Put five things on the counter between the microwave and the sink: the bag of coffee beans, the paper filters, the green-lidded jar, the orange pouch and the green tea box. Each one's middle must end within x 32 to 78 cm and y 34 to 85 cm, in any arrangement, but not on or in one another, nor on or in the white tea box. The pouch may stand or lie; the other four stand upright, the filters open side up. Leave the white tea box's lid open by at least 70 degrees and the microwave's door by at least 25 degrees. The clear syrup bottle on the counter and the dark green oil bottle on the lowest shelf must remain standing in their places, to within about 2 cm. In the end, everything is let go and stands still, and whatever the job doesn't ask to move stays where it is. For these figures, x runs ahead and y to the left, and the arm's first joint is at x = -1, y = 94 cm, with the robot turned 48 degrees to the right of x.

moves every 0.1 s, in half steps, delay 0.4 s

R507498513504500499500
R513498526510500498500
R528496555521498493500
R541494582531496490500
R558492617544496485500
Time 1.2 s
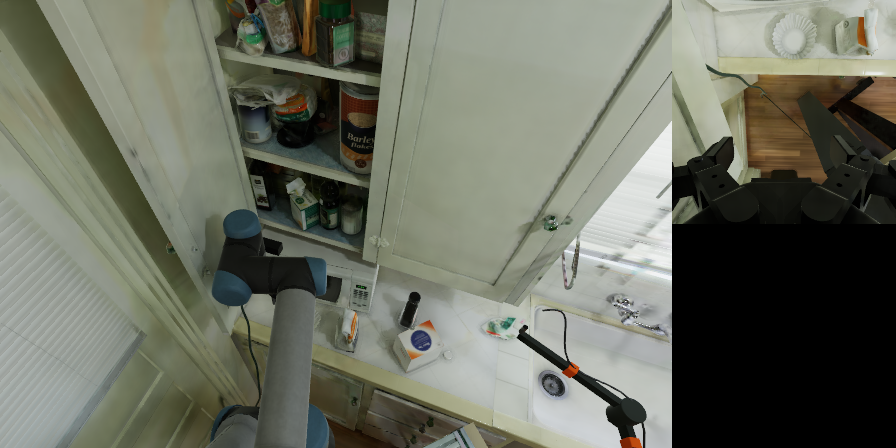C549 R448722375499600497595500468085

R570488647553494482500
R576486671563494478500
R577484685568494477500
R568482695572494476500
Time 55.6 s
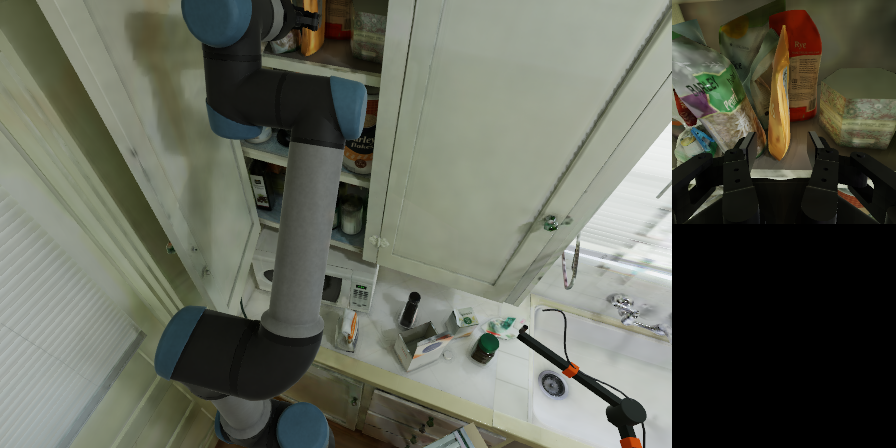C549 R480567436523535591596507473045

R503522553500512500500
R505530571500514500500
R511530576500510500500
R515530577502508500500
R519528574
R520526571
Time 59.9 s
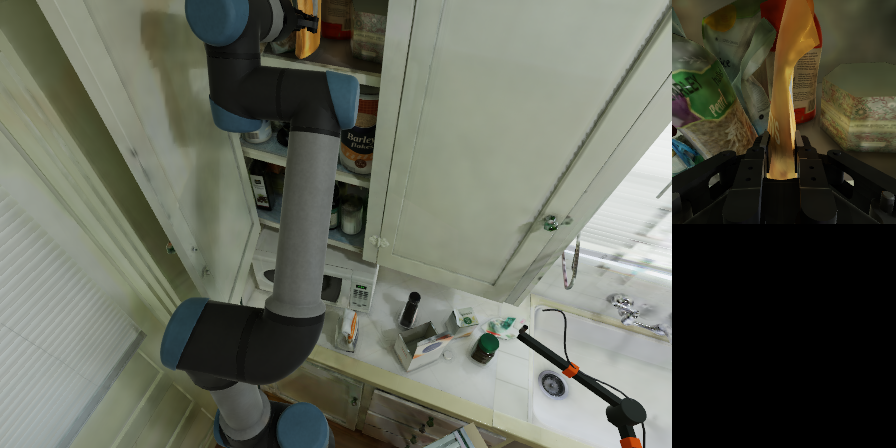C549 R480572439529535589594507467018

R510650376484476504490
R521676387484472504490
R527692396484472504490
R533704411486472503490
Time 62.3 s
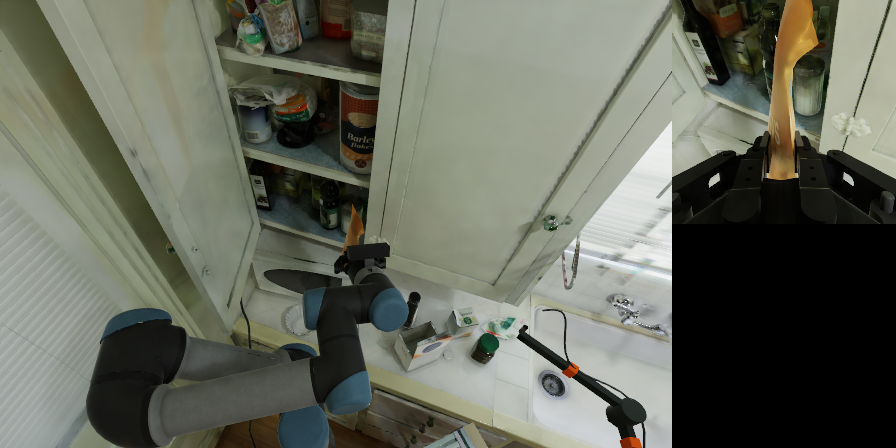C549 R511699393480552583598507519018

R565710440505494503490
R563708431507500502490
R559706423507504502490
R554702412507508502490
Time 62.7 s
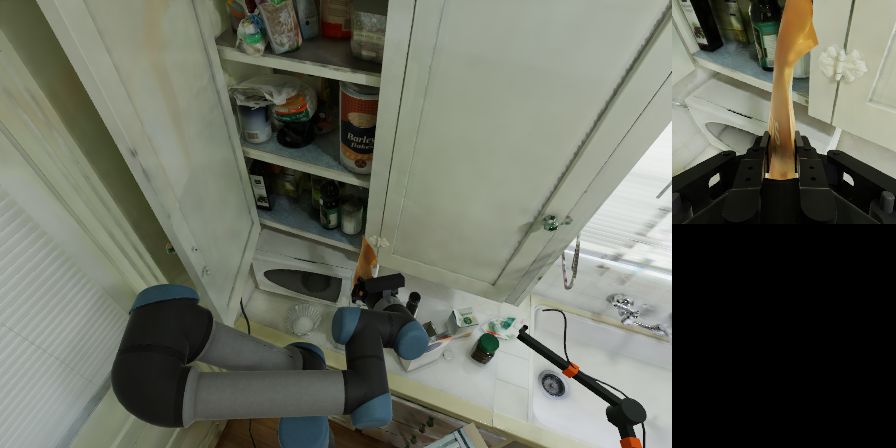C549 R521724388475551582596507526018

R550700405509512502490
R546694396509518504490
R542690388511524503490
R537686385513528503490
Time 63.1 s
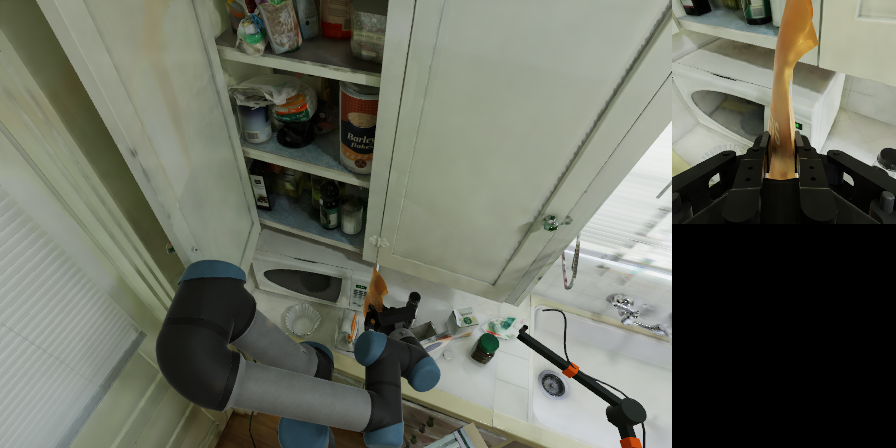C549 R531752379474548583596507526018

R535684384513532503490
R530670400515532502490
R526658415515530500490
R519624452513526501490
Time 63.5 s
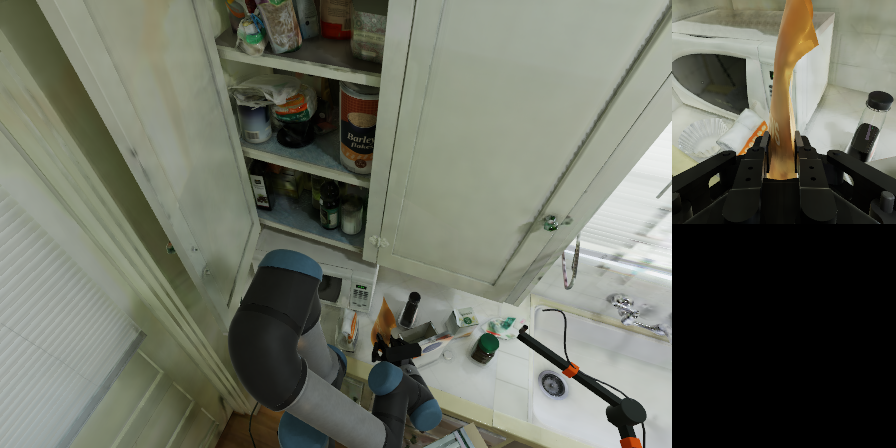C549 R538776366480545587598507519018

R512596483513520501490
R503568530511514501490
R498548566510510500490
R495538588506506500490
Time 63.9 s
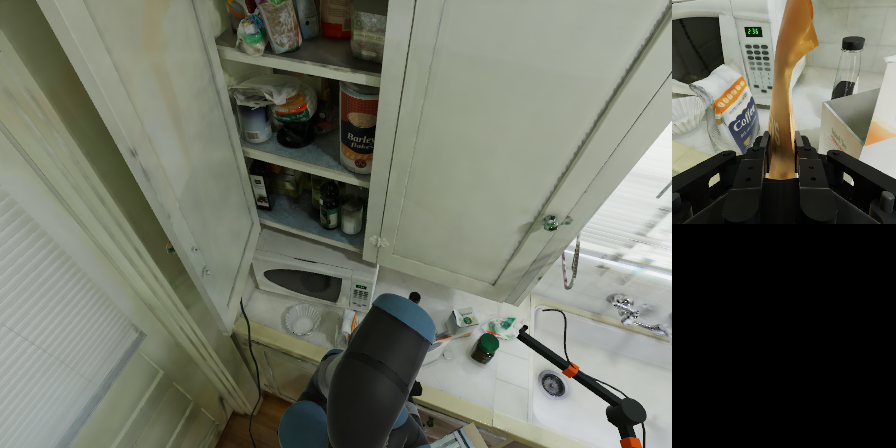C549 R542796353492539592600507506018

R492534601504504501490
R490536593
R490538583
R491536562
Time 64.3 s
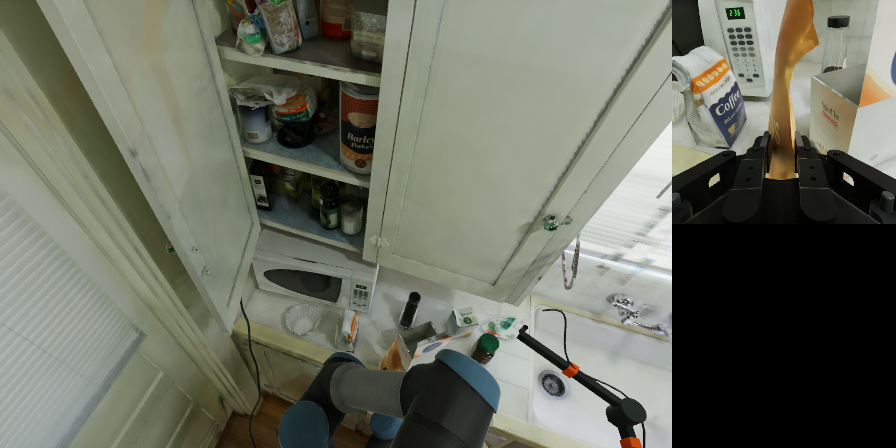C549 R544804355497536593600507501018

R490536542
R492526525502500500537
R493516514502500500537
R494508510500500500537
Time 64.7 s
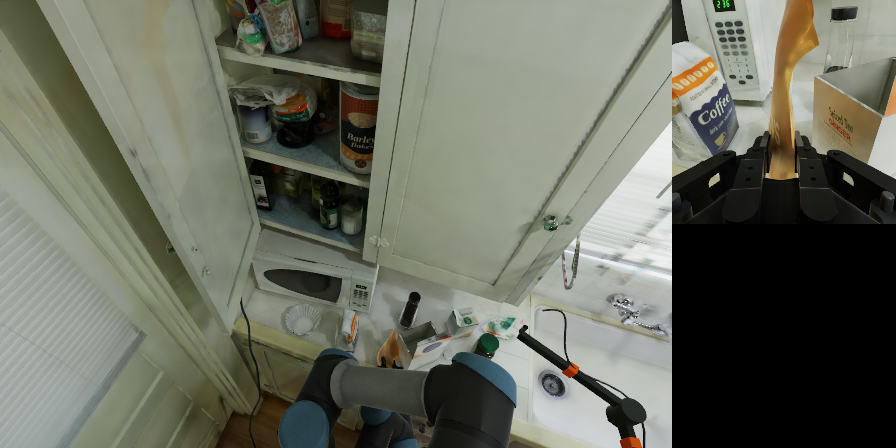C549 R543810367498535594600507499018

R495504505500500500537
R497502505500500500534
R497500503500498502518
R497498503
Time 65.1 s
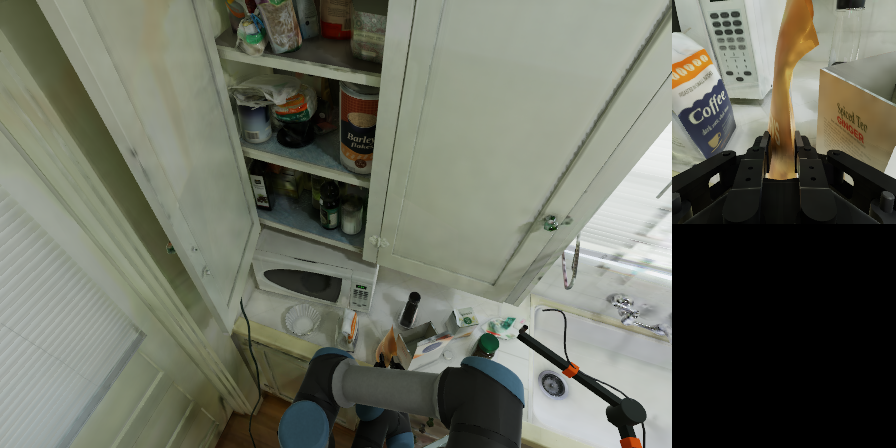C549 R543813370499534594600507499021

R497498503
hold
hold
hold
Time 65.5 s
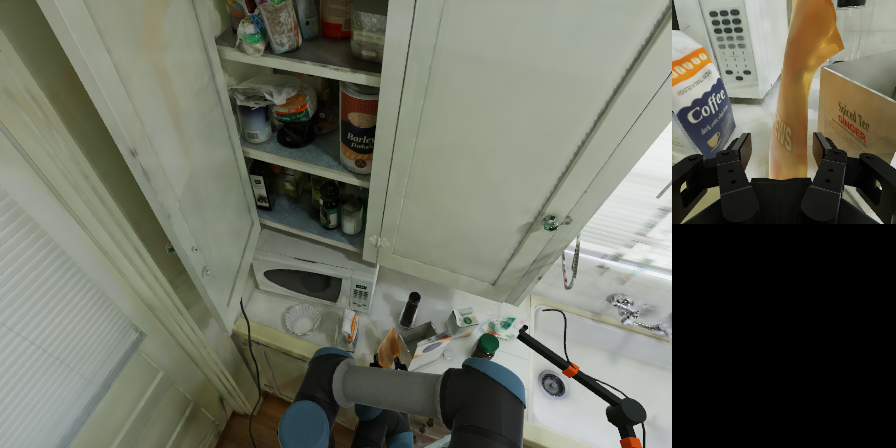C549 R543813370499534594600507499055

hold
hold
hold
hold
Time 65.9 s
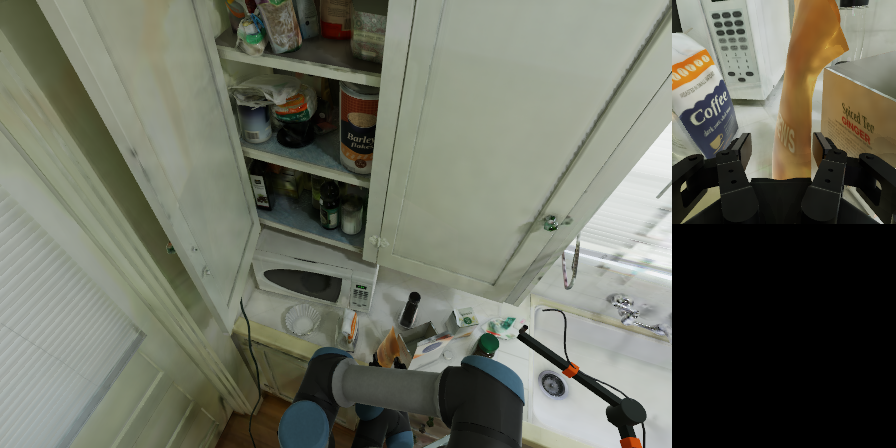C549 R542813371498534594600508500055

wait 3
R500494490
R501488479
R501470454
R500454434
R497432408498498499500
R495414388495494497500
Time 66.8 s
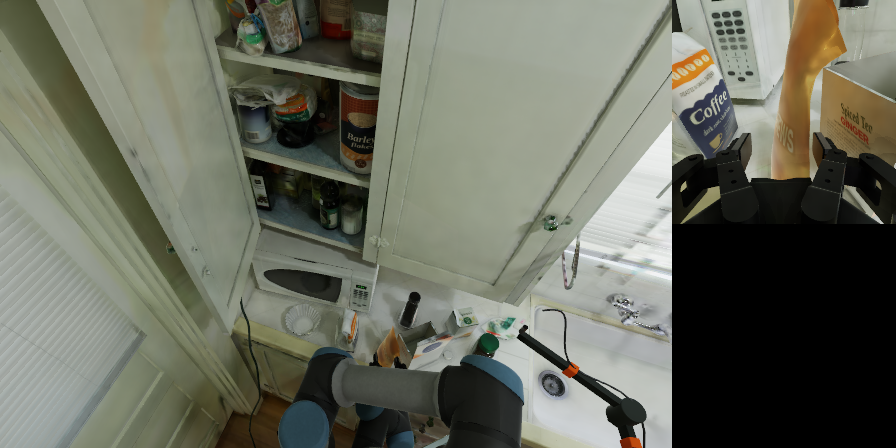C549 R542813370498534594600507500055

R479394384482474492500
R464378383468456487500
R442372409453436479500
R425368432443422471500
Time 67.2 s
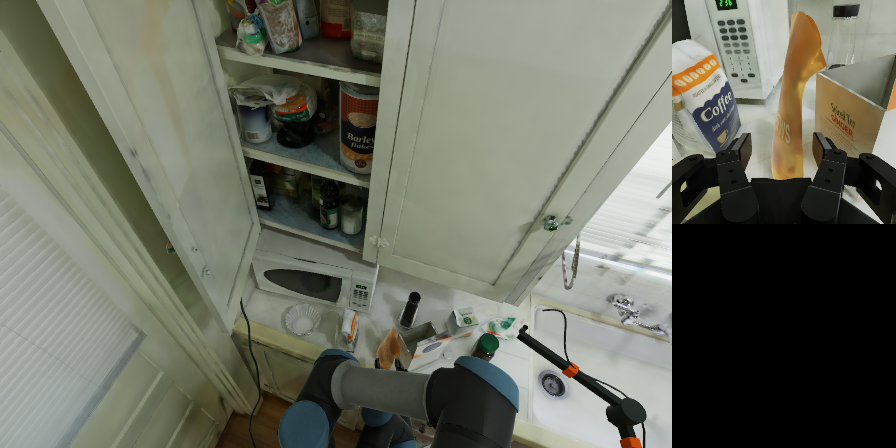C549 R543807361497535594600507500055

R406380478439418464495
R391392517440416457495
R375414569443418453490
R364432606448422449490
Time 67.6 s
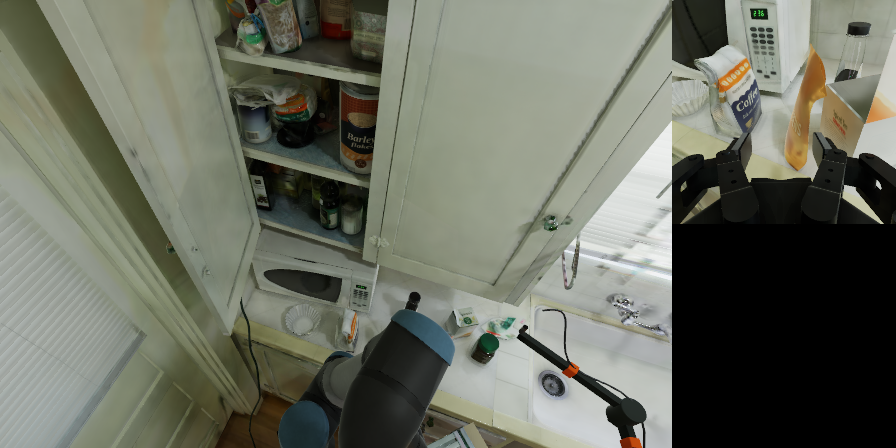C549 R539793348482549586598502519055

R349462631454428448490
R338486642460434446492
R326516637466442447492
R318538628472448445495
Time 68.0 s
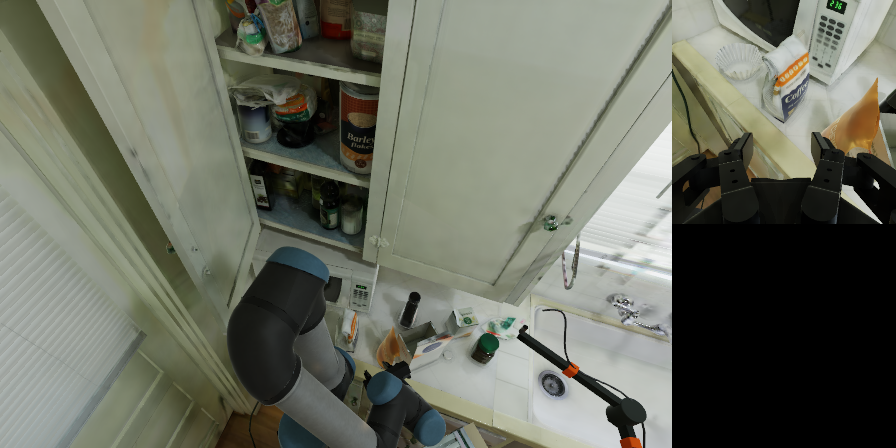C549 R528782350468570564587496549051

R314558613476454446495
R312574599481460449500
R311588585485464450500
R309600575488468452500
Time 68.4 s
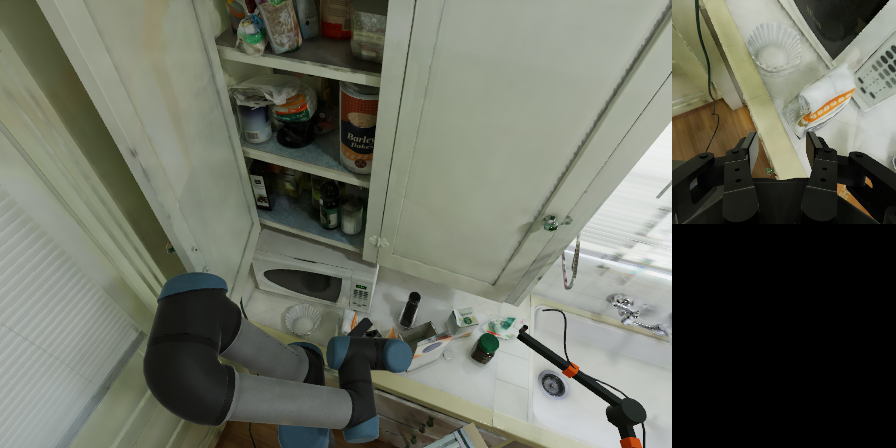C549 R507780368472588537565489575042

R320602562491472455500
R331602551494476458500
R363586537496482466500
R391570525498486474500
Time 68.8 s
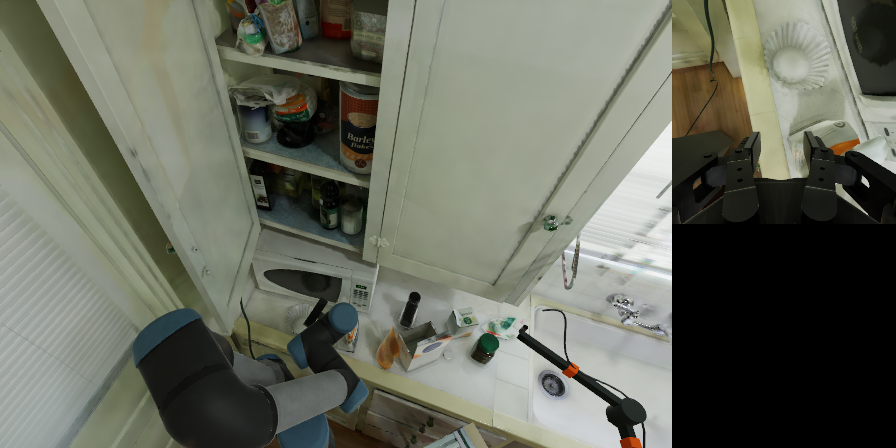C549 R486789380487596525549484586039

R427548514500492484500
R454532507500494490500
R474518502499496494500
R488512501
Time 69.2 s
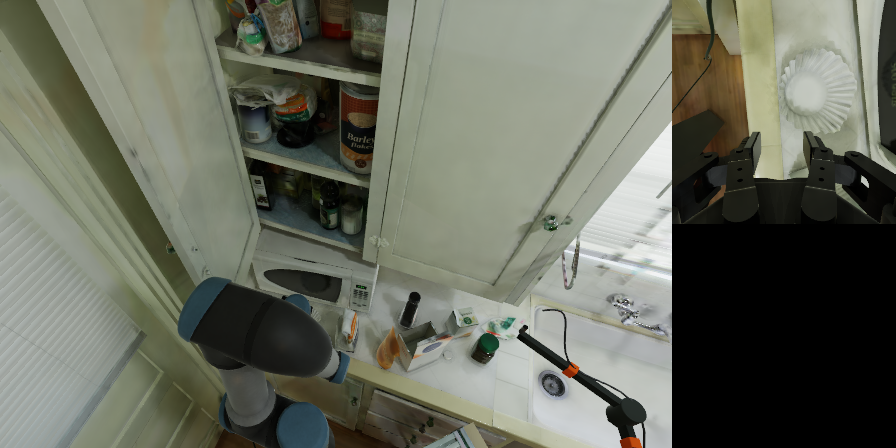C549 R467800387501598522537479590039

R494508500
R496506499
R498504499
hold
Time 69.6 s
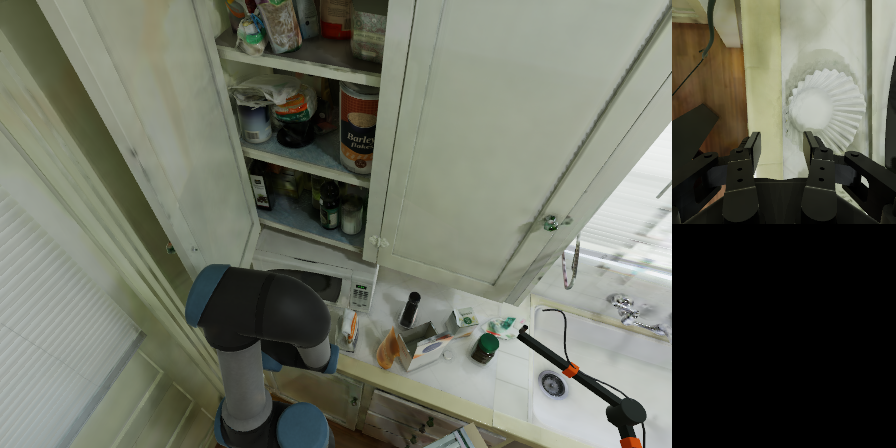C549 R462803388504597522534478591039

hold
hold
hold
R500502500504502499500
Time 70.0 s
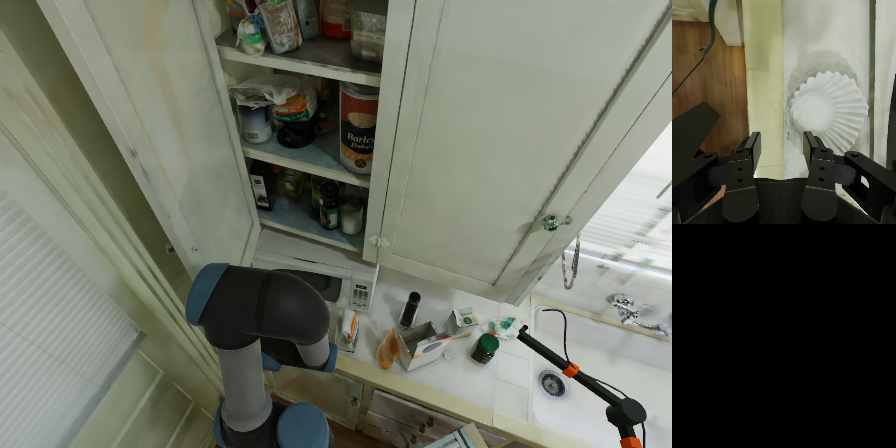C549 R462804388505597522534478592039

R500506500508502498500
R500516498514500497500
R500524498519500493500
R499534496527500491500
R499540496530500488500
R498546499532500488500
R498550499532500488500
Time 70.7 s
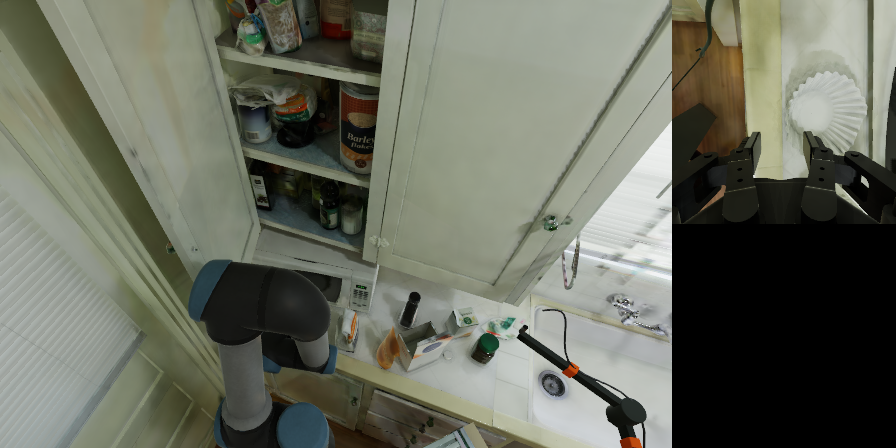C549 R462805388506597525534474591039

R499554504528500489500
R502558510523500492500
R504560517515500494493
R508562523510500498493
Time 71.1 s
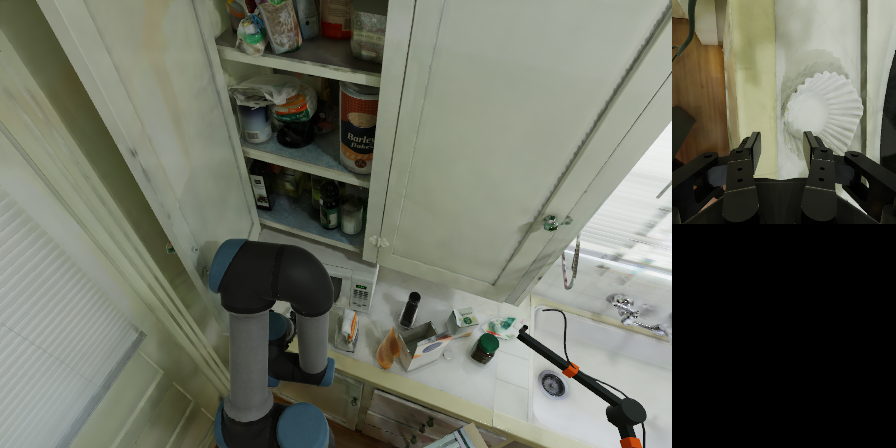C549 R462810388510592537532461586039

R509562527504500499490
R509562529502500500490
R509558529500500500491
R509554529500500500495
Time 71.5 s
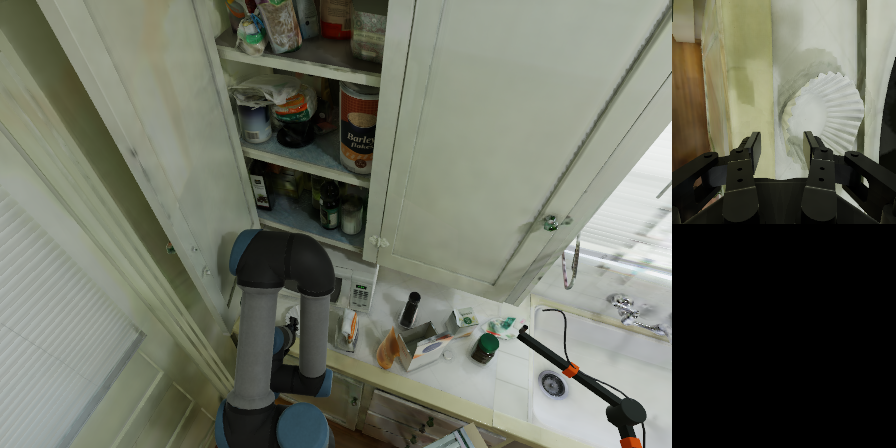C549 R462816389513588545531453583039

R507540521500500500470
R506526515500500500472
R504514509500500500473
R503508505500500500474
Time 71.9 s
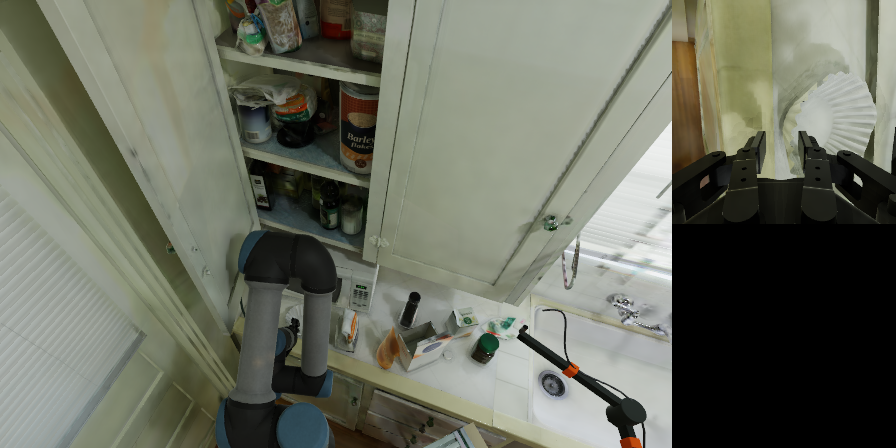C549 R463825393513588546531452582029

R503504503500500500482
hold
hold
hold
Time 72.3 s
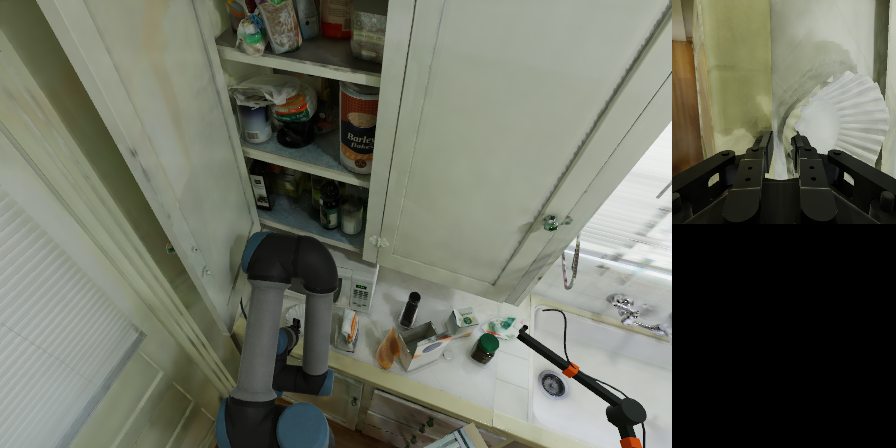C549 R463828395513588546531452582004

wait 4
R500486500
R500472500
R500456500
R500446500
R500454500
R500466500
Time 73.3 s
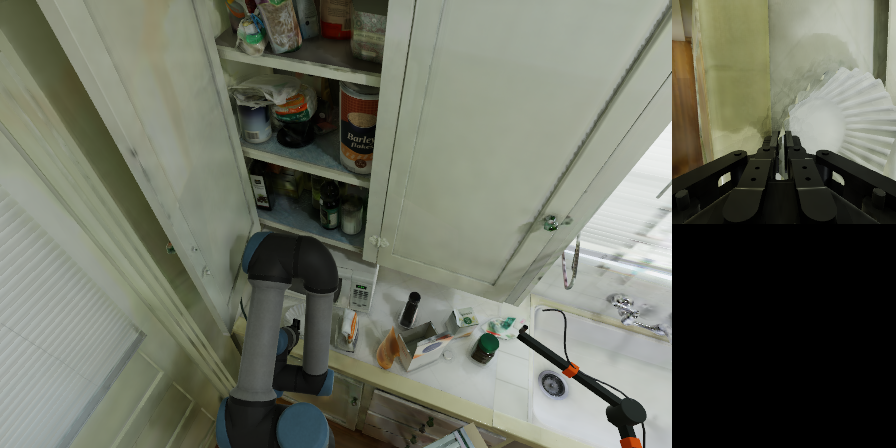C549 R464827395513588546531452582004

R502478500
R500486500
R500492500
R500494500
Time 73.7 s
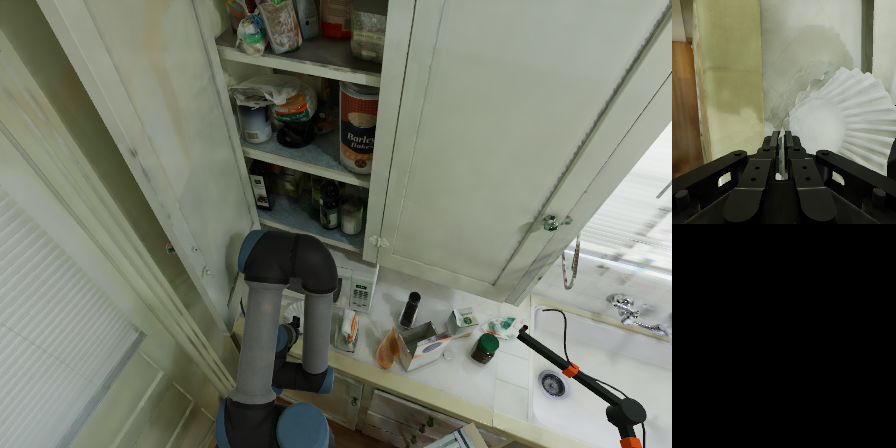C549 R464822395513588546531452582004

hold
hold
hold
hold
